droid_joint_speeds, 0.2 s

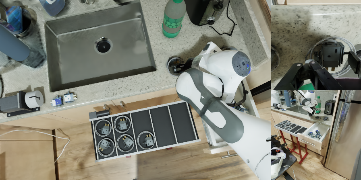R joints -26 39 27 -99 11 152 -27, 750 29 44, 33 34 -88, -23 93 28, 58. Camera 444 181 850, 26 5 -97, -4 -100 -6

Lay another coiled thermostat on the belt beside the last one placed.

[-0.01, 0.00, 0.01, 0.00, -0.01, 0.00, 0.01, 0.35]
